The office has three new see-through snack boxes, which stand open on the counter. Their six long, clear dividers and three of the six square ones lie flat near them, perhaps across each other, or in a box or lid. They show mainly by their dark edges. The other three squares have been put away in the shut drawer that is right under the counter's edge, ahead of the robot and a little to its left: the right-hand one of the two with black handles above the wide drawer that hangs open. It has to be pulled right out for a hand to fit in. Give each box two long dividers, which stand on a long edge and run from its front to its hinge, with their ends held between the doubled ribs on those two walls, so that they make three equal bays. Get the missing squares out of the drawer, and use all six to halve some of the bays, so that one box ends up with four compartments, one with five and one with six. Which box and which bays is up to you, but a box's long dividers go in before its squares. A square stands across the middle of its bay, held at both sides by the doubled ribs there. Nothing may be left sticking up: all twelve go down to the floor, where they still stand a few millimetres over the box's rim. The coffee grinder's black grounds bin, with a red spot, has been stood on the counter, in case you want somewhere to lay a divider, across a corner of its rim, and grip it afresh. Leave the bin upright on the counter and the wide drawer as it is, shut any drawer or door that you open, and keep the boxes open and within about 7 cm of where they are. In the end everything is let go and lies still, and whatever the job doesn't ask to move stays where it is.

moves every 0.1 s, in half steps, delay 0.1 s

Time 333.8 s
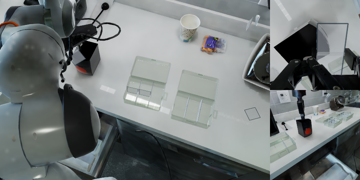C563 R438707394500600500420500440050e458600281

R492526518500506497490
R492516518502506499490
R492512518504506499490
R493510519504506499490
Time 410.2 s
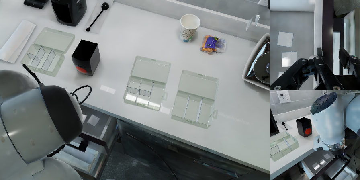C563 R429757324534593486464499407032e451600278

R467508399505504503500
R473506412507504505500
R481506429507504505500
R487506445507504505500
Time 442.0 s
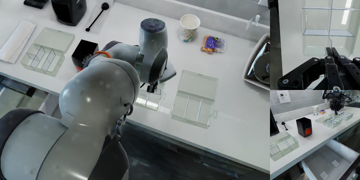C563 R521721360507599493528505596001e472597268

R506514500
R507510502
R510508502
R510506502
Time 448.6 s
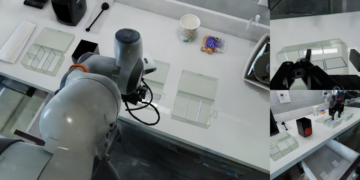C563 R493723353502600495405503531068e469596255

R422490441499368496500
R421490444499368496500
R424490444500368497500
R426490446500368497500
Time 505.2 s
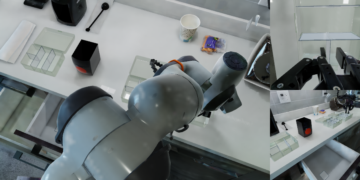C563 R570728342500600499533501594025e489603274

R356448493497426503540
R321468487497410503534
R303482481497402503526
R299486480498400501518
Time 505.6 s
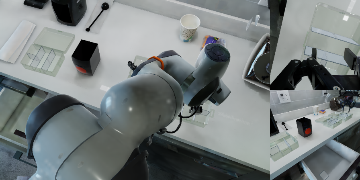C563 R549724344500600498491502600059e478598268

R303486481500398500509
R310486483502398499500
R314486485504398499500
R317486488504398499500
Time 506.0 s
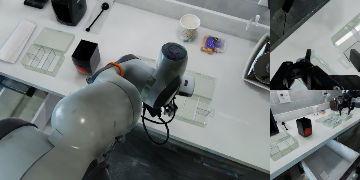C563 R516724343500600496436503577068e463596257

R318488489504396499500
R318486492506396498500
R318488492506396500500
R319488494506398500500
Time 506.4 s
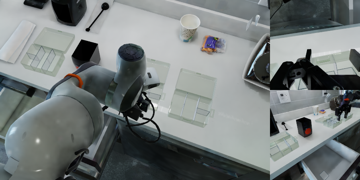C563 R491724343501600497408502539068e456596248

R320494495506398500500
R322500497504398502500
R326512498504400502500
R328520501504402502500
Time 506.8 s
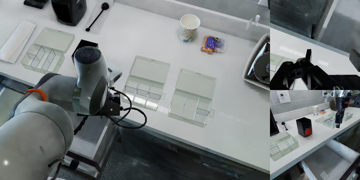C563 R463725341502600499401502487068e454597241

R333532503503404503500
R334542505501406504500
R332554509498406504500
R331564510498408504500
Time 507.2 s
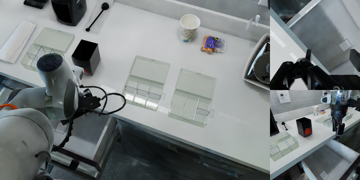C563 R440730340503600502419503441068e456596244

R330578516495410504500
R331588520495412504500
R365616525494430502500
R397642529494450502500
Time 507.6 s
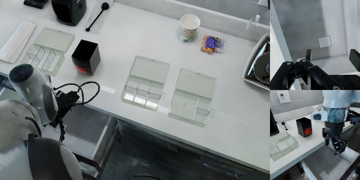C563 R418741339502600503452504412068e455597260

R437662528493472504500
R460674527494490505500
R474670528494500505500
R481662527495502504500
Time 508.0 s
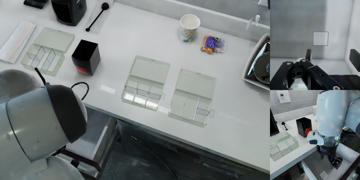C563 R412762340501600502465502406068e453604285

R481632524
R484604524
R487564525
R490536525
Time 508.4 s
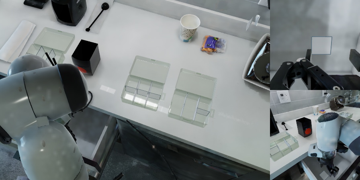C563 R411779340499600499465499406068e450613302

R494516524
R497508521503504495500
R499506517502504496500
R500508516
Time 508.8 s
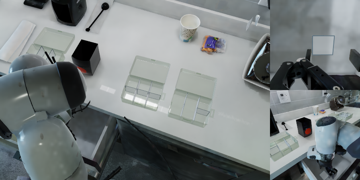C563 R410780341499600500464499407068e448616304

R501508513
R502508509
R503506503
R503504500
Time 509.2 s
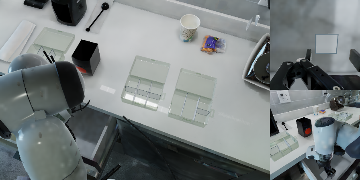C563 R410781343500600501463500407068e447616305

hold
hold
hold
hold
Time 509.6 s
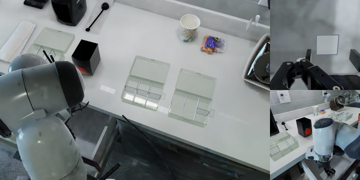C563 R410781343500600500463500407068e447617305

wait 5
R500522500
R502546499
R500558500
R494566502
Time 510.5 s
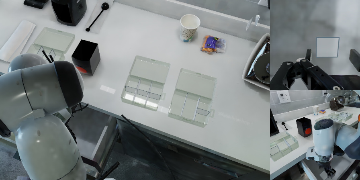C563 R412784342502600500463500407068e445619307

R490558504
R490548506
R491532508
R492520509504500505500
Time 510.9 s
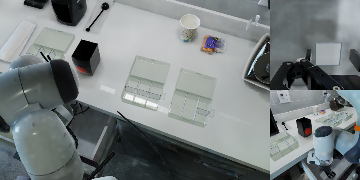C563 R411790342503600499463500407068e442623310

R492512509504500505500
R492508507504500505500
R491506505502500506500
R493506504
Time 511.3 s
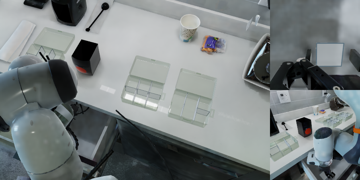C563 R411791342502600500464500407068e441624311

R495508504
R498506501
R500504500
hold
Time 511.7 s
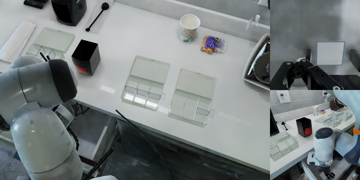C563 R410792343500600500464500407068e441625311

hold
R500498503500500500460
R501498502500500500460
R500498500500500500460
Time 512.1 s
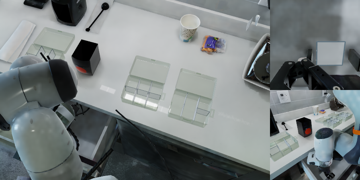C563 R410792343500600500464500407056e441625311

R502500499500500500460
R503498495499500498460
R503498495499500498460
R503498495499500498460
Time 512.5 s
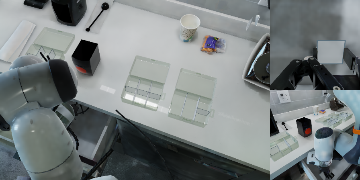C563 R410791343500600501464501407048e441625311

R503498495
R503498495
R503498495
R503498495
R503498495
R503498495
R503498495
R503498495
R503498495
R503498495
R503498495
R503498497
R503498497
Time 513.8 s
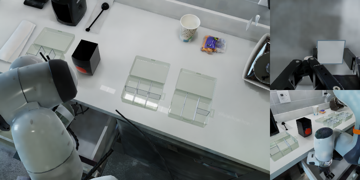C563 R410791343501600500464501407048e441625311

hold
hold
hold
hold
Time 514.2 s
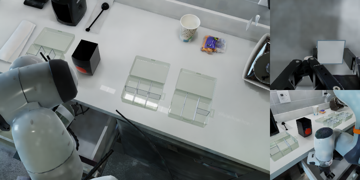C563 R411791342501600500464500407048e442623311

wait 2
R497498503
R497498503
R498466501
R497432500
R498382501
R503340500
R507312499
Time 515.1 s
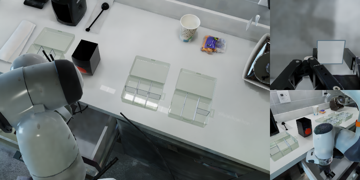C563 R408781343500600499463499407048e448616304

R513302494
R516300488
R515304487
R520308501506500498490
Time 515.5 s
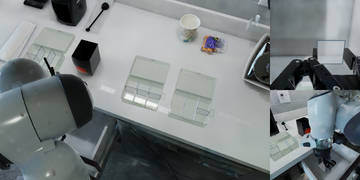C563 R409753342500600497462498408048e454602281

R521310518507504499490
R527314543508510501490
R526318563505514503490
R525322580505520506490
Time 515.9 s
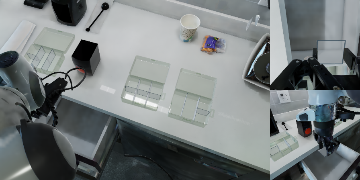C563 R415727345504600500456502410048e452596257

R522330592502522509490
R528362617501530510490
R536394638499536511490
R545438660501544510490
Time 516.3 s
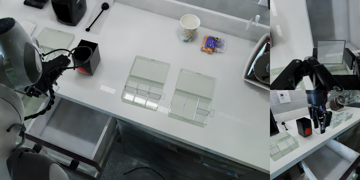C563 R423705358505600502443504418048e453596252

R551472676498548510490
R549496680496548511490
R545508682496548511490
R531520657496538511490
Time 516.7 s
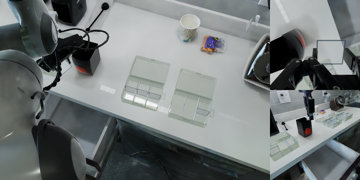C563 R436700379505600502425505434048e457597265

R516530630496530511490
R497540591497518508490
R483544560498510507490
R479538540500504506490
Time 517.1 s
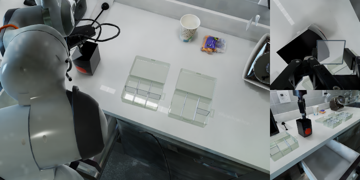C563 R440706392503600499417502444048e462600280

R477528531502500506490
R475520532504500505490
R475518532505500506490
R474518534505500506490
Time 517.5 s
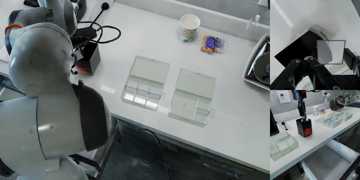C563 R441709392503600498417502445048e463601283

R474518534505500506490
R474516534505500506490
R474514534505498506490
R474510534507498508490
